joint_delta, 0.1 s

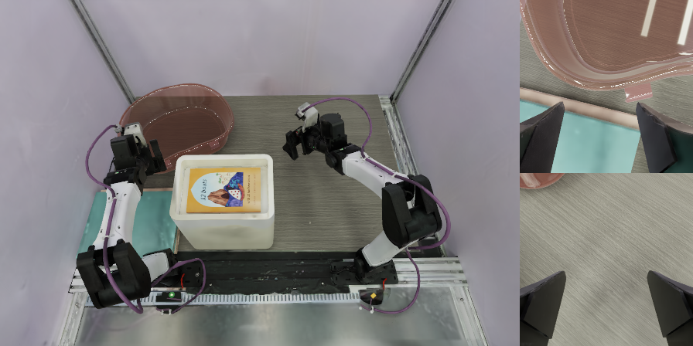R joints 19 91 57 6 -19 -8, 415 -105 153, 68 59 -43, 65 -76 -3, 89. L joints 13 66 49 -22 -1 -1, 325 382 161, 75 19 -63, 25 -97 0, 72. Camera -172 7 948, 50 1 -87, -1 -100 -2

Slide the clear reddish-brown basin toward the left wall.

R502483487523526509501 L500500500501499500499
